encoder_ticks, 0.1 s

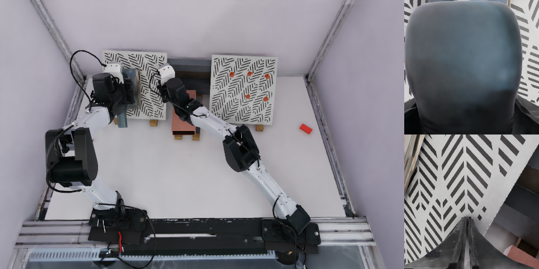R joints 46 160 144 4 9 2, 533 220 126, 78 60 -19, 61 -79 0, 0. L joints 8 93 58 8 5 2, 466 362 158, 89 4 -44, 5 -100 1, 65. Camera -173 -6 928, 51 4 -86, 8 -100 0
2575,3865,3683,2097,2149,2068,0,2137,3107,2707,2141,2106,2069,65

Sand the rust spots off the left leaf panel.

2572,3876,3672,2073,2151,2066,0,2158,2963,2716,2035,2134,2091,23
